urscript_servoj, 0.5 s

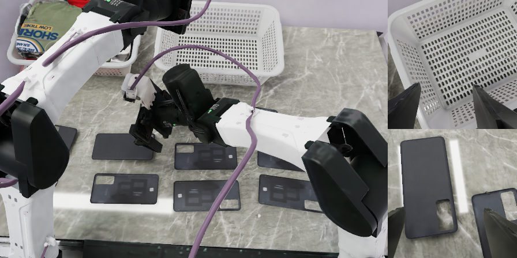R joints 46 119 80 5 -29 -20, 332 135 91, 17 86 -48, 98 -17 3, 86. L joints -24 124 117 -21 4 2, 559 52 225, 78 -42 -47, -47 -88 0, 57. Camera 9 12 702, 46 0 -89, 1 -100 0
servoj([0.7967, 2.0841, 1.3921, 0.0950, -0.5032, -0.3411]) # right
rq_move(1) # right
servoj([-0.4180, 2.1623, 2.0339, -0.3580, 0.0757, 0.0403]) # left
rq_move(85) # left

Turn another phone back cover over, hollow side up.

servoj([0.8325, 2.2177, 1.4393, 0.1302, -0.5765, -0.4131]) # right
rq_move(0) # right
servoj([-0.4185, 2.1681, 2.0360, -0.3454, 0.0761, 0.0399]) # left
rq_move(83) # left
